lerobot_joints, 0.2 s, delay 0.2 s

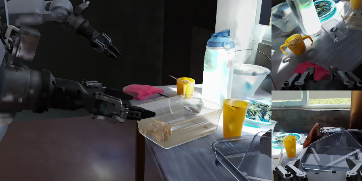R joints -98 61 70 134 41 -35 -28, 415 -323 234, 92 28 -28, 28 -96 -2, 90. L joints 113 -30 -80 -121 -37 31 30, 442 382 186, 74 -30 -61, -54 -79 -28, 30. Camera 321 -835 431, 15 94 -31, 99 -16 1
{"right_j1.pos": -98.3, "right_j2.pos": 61.3, "right_j3.pos": 70.4, "right_j4.pos": 133.9, "right_j5.pos": 40.9, "right_j6.pos": -35.2, "right_j7.pos": -27.8, "right_grip.pos": 100, "left_j1.pos": 113.2, "left_j2.pos": -29.8, "left_j3.pos": -80.2, "left_j4.pos": -120.8, "left_j5.pos": -37.3, "left_j6.pos": 31.3, "left_j7.pos": 30.3, "left_grip.pos": 33}

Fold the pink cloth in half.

{"right_j1.pos": -98.3, "right_j2.pos": 61.3, "right_j3.pos": 70.4, "right_j4.pos": 133.9, "right_j5.pos": 40.9, "right_j6.pos": -35.2, "right_j7.pos": -27.8, "right_grip.pos": 100, "left_j1.pos": 117.5, "left_j2.pos": -17.0, "left_j3.pos": -79.7, "left_j4.pos": -113.0, "left_j5.pos": -29.9, "left_j6.pos": 30.1, "left_j7.pos": 36.6, "left_grip.pos": 33}
